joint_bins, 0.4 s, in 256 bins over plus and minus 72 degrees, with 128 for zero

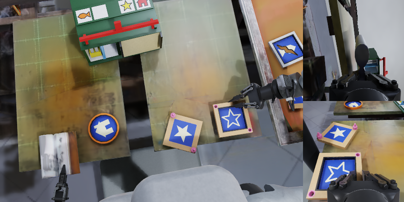R joints 51 -8 -100 98 38 7 -75, 319 -324 41, 1 70 -71, 100 -2 -1, 18. L joints 140 -30 -25 -112 -129 -25 63, 204 296 31, 97 -23 -2, -1 -11 99, 14. Camera 112 5 1153, 24 -4 -97, -18 -98 0

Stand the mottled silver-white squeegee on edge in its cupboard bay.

126 98 138 165 122 91 142 0 113 135 127 112 147 116 93 0
